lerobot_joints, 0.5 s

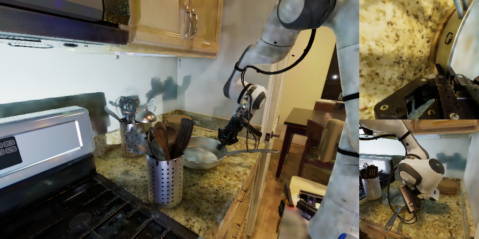R joints 1 18 -35 -135 64 128 -52, 455 -181 48, 30 47 -83, 44 70 56, 8. Camera 120 567 452, 59 -74 -31, -78 -63 2
{"j1.pos": 1.0, "j2.pos": 18.1, "j3.pos": -34.9, "j4.pos": -135.0, "j5.pos": 63.6, "j6.pos": 128.0, "j7.pos": -51.6, "grip.pos": 9}

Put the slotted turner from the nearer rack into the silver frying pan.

{"j1.pos": 0.9, "j2.pos": 14.9, "j3.pos": -36.7, "j4.pos": -135.6, "j5.pos": 59.1, "j6.pos": 127.2, "j7.pos": -48.6, "grip.pos": 76}
